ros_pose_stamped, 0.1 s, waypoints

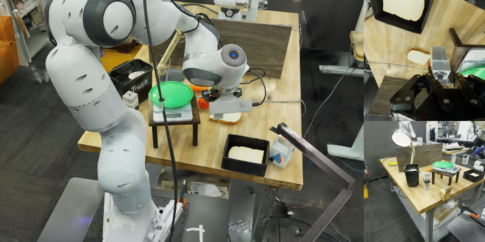R 435 -204 239, 49 10 -87, -25 97 -3, 38. Camera -565 -254 1017, 74 14 -66, 19 -98 0
pose: {position: {x: 0.4349, y: -0.2044, z: 0.2395}, orientation: {x: -0.124, y: 0.958, z: 0.020, w: 0.257}}
gripper: {position: 0.0377}

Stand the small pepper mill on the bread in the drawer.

pose: {position: {x: 0.4262, y: -0.2344, z: 0.2118}, orientation: {x: -0.019, y: 0.966, z: 0.005, w: 0.258}}
gripper: {position: 0.0191}
